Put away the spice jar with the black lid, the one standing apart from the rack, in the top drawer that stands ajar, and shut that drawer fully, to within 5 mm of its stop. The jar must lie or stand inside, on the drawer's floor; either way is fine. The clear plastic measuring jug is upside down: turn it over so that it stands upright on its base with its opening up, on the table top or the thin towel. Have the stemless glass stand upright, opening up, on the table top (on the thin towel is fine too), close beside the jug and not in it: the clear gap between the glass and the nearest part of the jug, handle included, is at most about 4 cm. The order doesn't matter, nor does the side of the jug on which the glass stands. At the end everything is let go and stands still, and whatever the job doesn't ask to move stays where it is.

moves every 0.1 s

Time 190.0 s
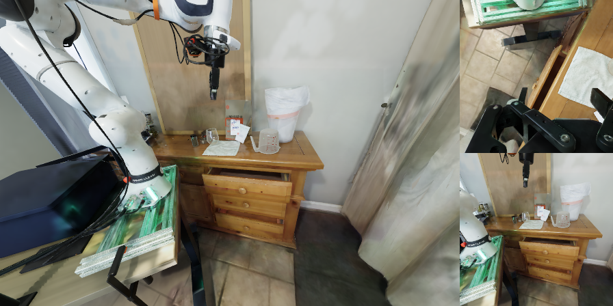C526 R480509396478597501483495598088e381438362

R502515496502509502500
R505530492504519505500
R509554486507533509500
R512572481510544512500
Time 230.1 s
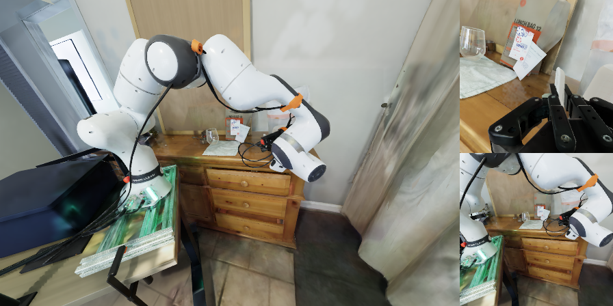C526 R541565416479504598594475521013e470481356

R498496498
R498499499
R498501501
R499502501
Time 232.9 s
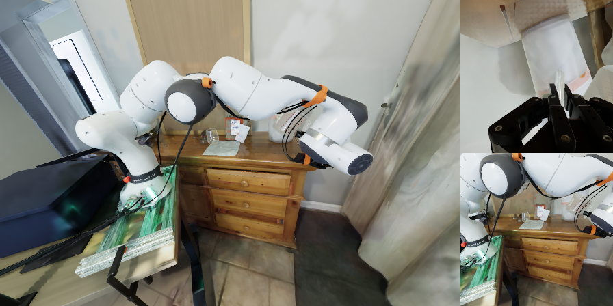C526 R587559410504507600404473506013e476502351

R545521495499504438490
R535524497500504454490
R527527499500503467490
R520528502501503479490
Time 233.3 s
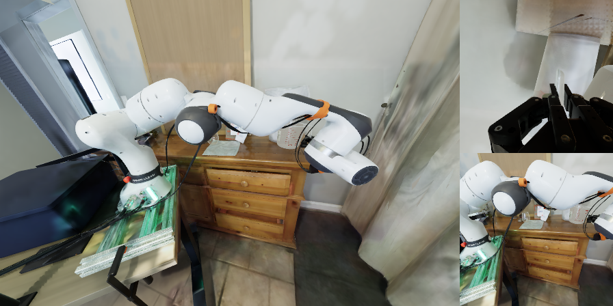C526 R594565408509505600401515508013e478515351

R515528504501502486490
R511525507500501491490
R508521508500501493490
R506513509500500495490
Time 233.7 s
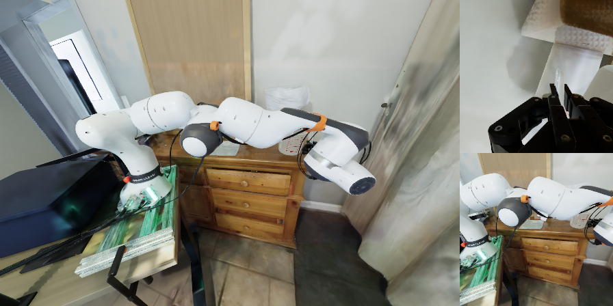C526 R596572407511504599403521510013e478525352

R505508509500500495490
R504504509500500496490
R503503509500499496490
R502503509500499497490
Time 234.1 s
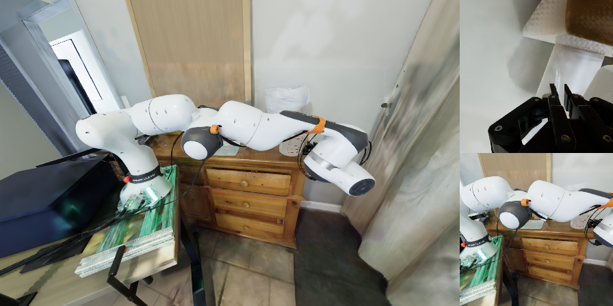C526 R597572407511504599403522510013e478528353

R502504509500499497490e499514508
R501503508
R501500505e500507504
R501498500
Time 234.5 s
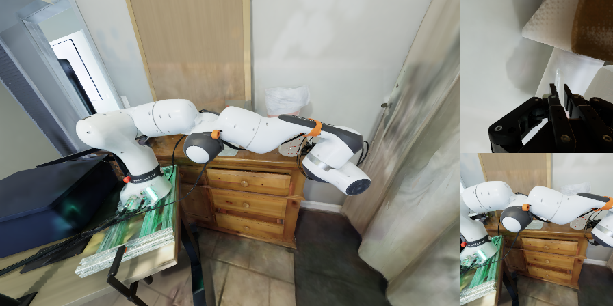C526 R597574410511503599403524510013e477532354

R501497498
R500496497
R499497498e501493498
R498499499
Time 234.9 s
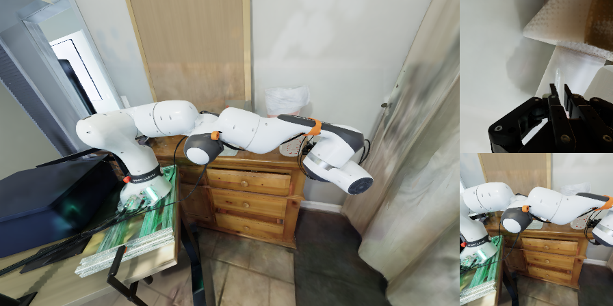C526 R598573409511504599404525509013e477533355

R498500500
hold
hold
hold
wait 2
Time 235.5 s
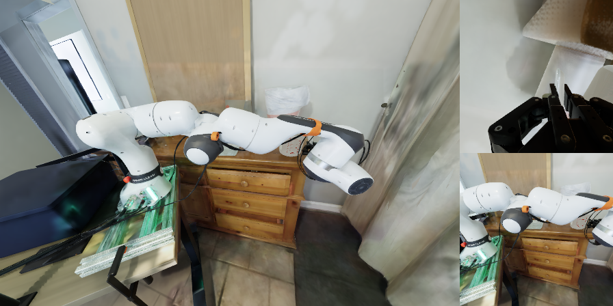C526 R598573409510503599403524509013e477533355

hold
hold
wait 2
R500498499
R500498499
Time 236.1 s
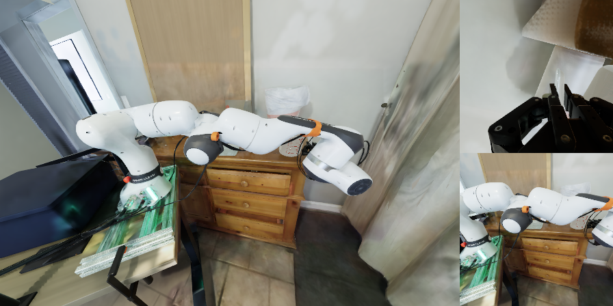C526 R598574409510503599403524509013e477532354

R500498500499500499518
R500498500499500499518
R500499500499500499518
R500501500499500499509
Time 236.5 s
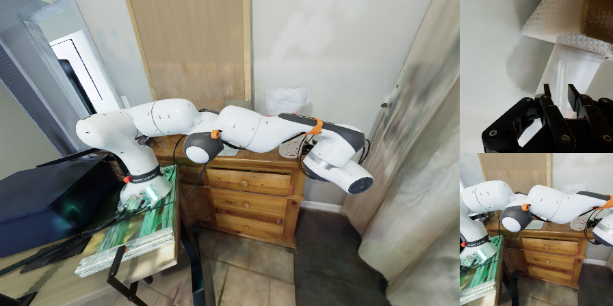C526 R598572409510503599403524509030e477531354

R500504500
R500505500
R500505500
R501503500
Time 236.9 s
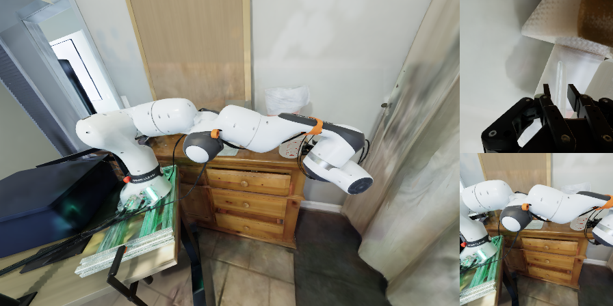C526 R597573409510503599403524509031e477530354

R502502499
R502501500
R502501500
R500500481
R498500462
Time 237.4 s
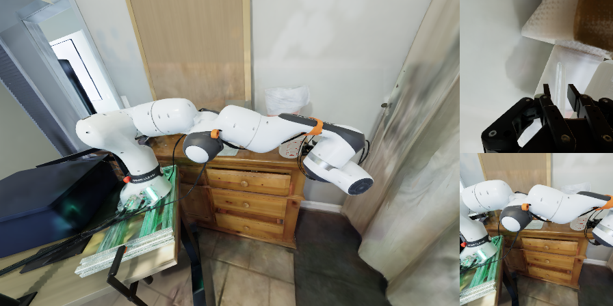C526 R597573407510504599404525509031e477530353

R491493441498502502500
R484487429497502503500
R478477442494504507506e492416464
R468469459491505510506
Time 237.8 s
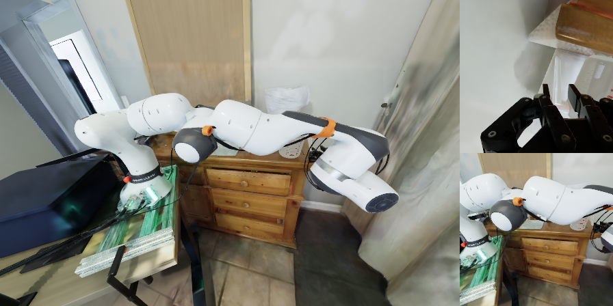C526 R597571388515508598404524513035e476522345

R469471483492504509500
R458469494487506514500
R453486504488506515500
R439482503484511520506
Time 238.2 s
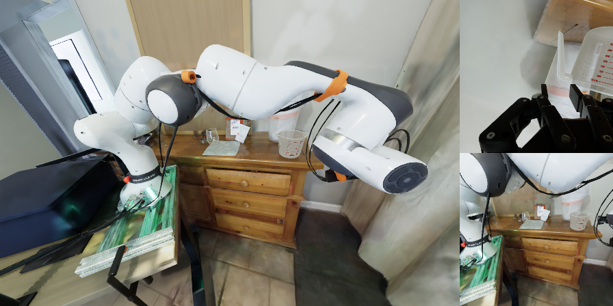C526 R593557381521520596404521517038e471495342

R441493504487510519506
R429481499482515523500
R414479510477519528508
R406470519471524529508
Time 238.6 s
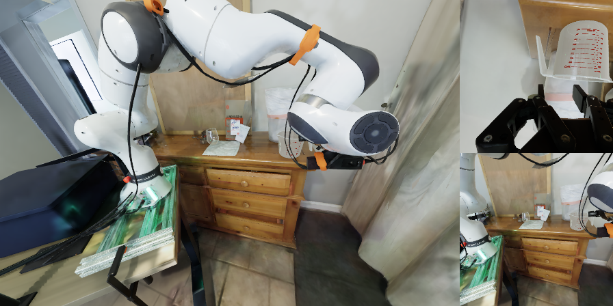C526 R580551379528541587404507528048e457468348

R398475541469525529514
R390488558470526527509
R384507568472525526514
R386521566473525525509
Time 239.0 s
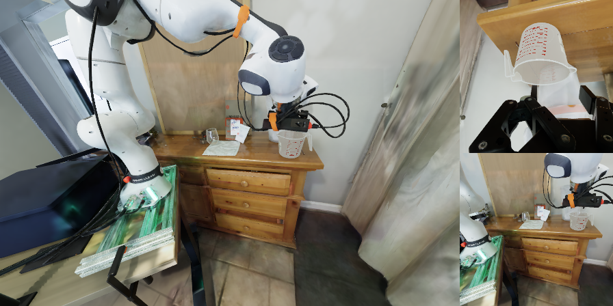C526 R555544395531573561413496548065e430444365

R401518559475523522525
R433508539483518514520
R445501536485518512517
R463499522489515508508
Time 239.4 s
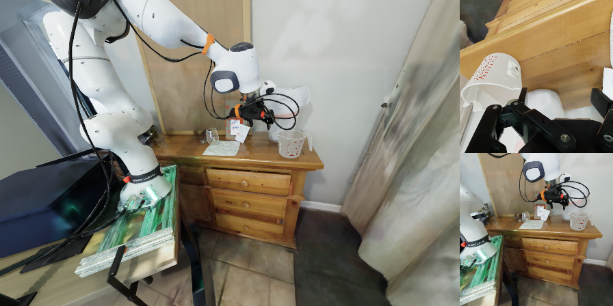C526 R532548409525588540422494562088e412438372

R459500531488516510500
R469499528491513507500
R458499541489515510500
R447499551487517512500
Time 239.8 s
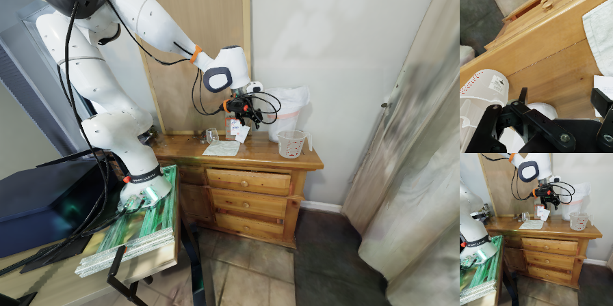C526 R520549418520595525430496571088e404437375

R435499561485519515500
R429497566486519516500
R429495566486520516500
R433493567488519516500
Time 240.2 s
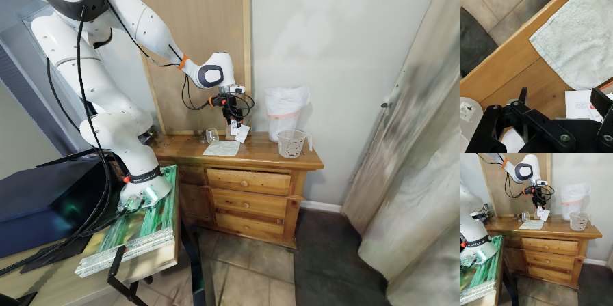C526 R498551437508599508443498582088e398437379

R436492570490519516500
R437492573492518516500
R437493576493518517500
R443494572494516516500
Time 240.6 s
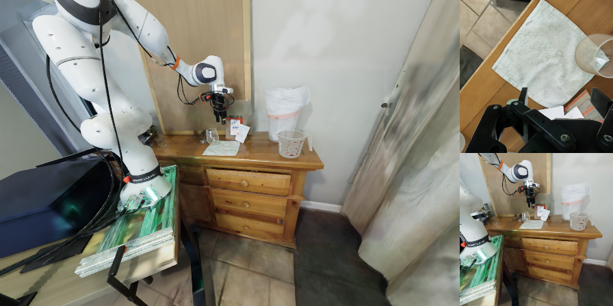C526 R477550455496600497456501590088e398438382

R450495567495514515500
R463496554496511513500
R473496544498510512500
R483496534499508510500
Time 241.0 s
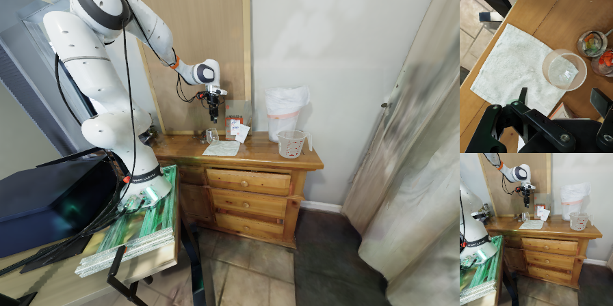C526 R465550467487599494465501594088e406439384

R488495527499506508500
R491494521499505506500
R493493517499504505500
R494492515500503504500
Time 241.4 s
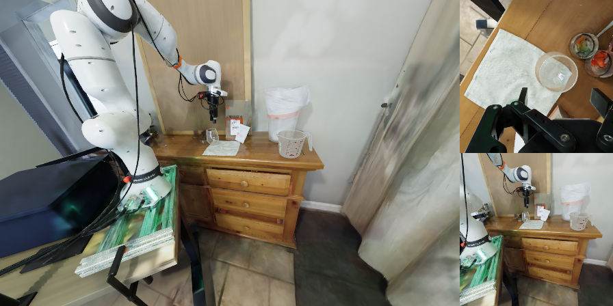C526 R464551470483598494467501594088e411439384

R495492513500502503500
R495492513500502503500
R495492513500502503500
R495493511500502503500
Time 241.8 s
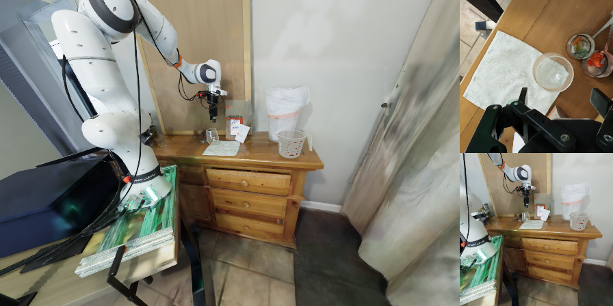C526 R463549471482598494468500595088e412439384

R497496508
R499499504
hold
hold
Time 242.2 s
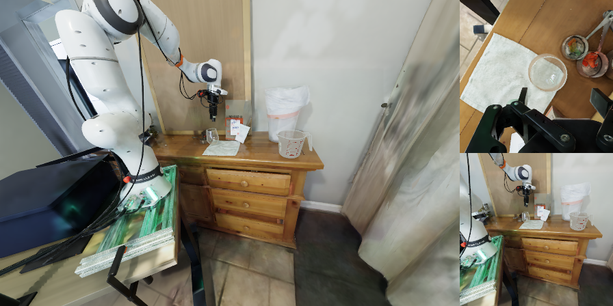C526 R463549473480598494469499595088e414440384

hold
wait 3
R497515495
R494531491
R492542490
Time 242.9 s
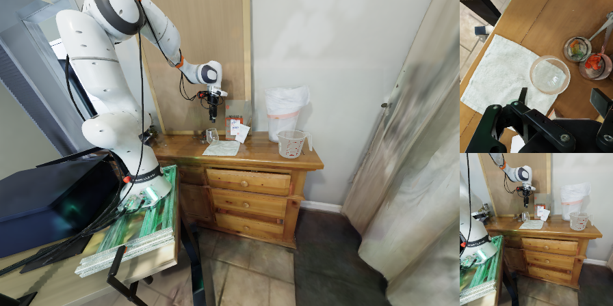C526 R462552472479598493469500595088e415440385

R492549492
R493547496
R494542498
R496533500
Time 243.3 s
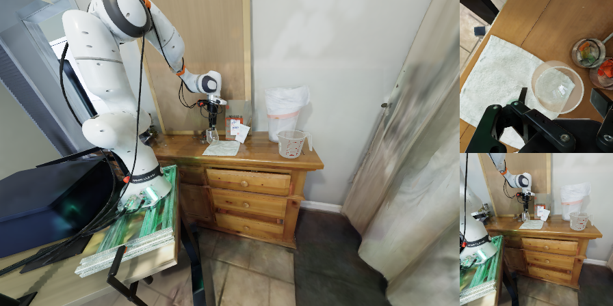C526 R459563470479597492468501595088e419441385

R497526501
R500517501
R501511501
R502508501
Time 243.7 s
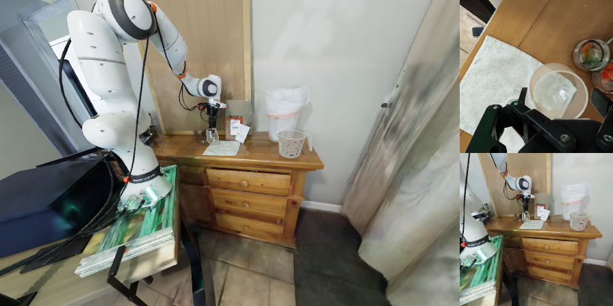C526 R458567470478597492468501595088e422442385

R502507501
R502507501
R502507500
R502506499501501498460
